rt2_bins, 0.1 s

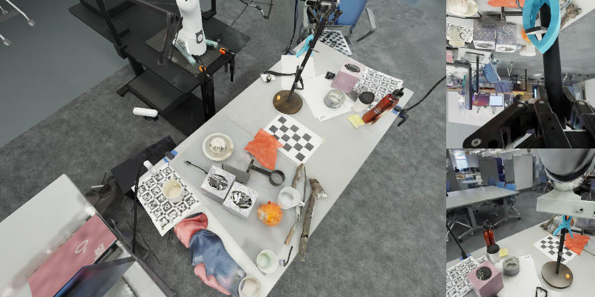R 662 76 458, 36 -78 -51, 91 41 1, 20. Camera 896 -793 1028, -29 35 -89, 76 64 0

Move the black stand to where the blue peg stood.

0 128 128 129 128 128 128 255
